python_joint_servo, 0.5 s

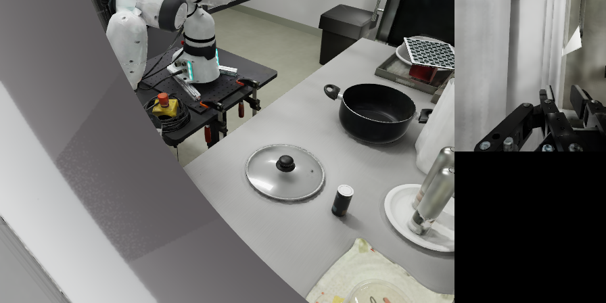R joints -65 66 -14 -106 -112 174 42, 72 -473 -172, -26 -27 -93, -3 96 -27, 23. Camera 891 -884 783, -49 57 -67, 76 65 0
arm.servo_j([-1.142, 1.151, -0.253, -1.850, -1.951, 3.042, 0.734])
arm.gripper.move(0.023)

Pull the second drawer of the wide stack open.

arm.servo_j([-1.134, 1.220, -0.205, -1.754, -1.923, 3.012, 0.734])
